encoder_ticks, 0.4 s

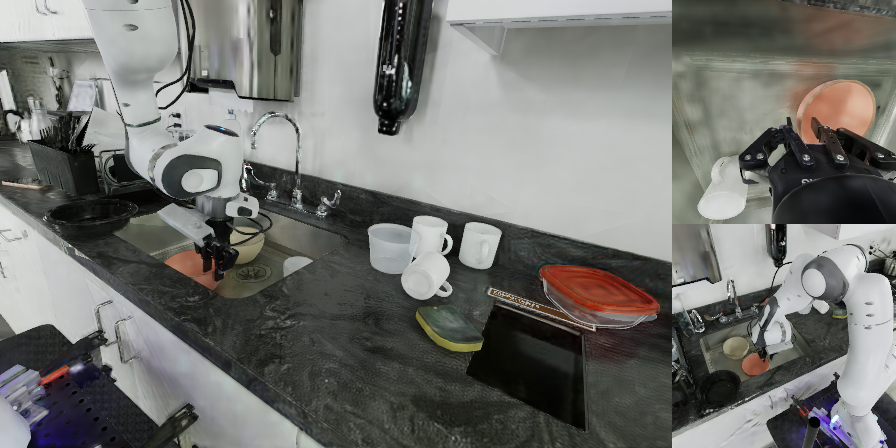R joints 9 22 8 -140 22 163 -5, 462 150 76, 0 16 -99, 2 99 16, 38. Camera 14 -457 493, 80 48 -36, 54 -84 8
2149,2297,2141,455,2300,3908,1986,38

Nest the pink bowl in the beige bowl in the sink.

2134,2308,2152,461,2307,3911,1977,0
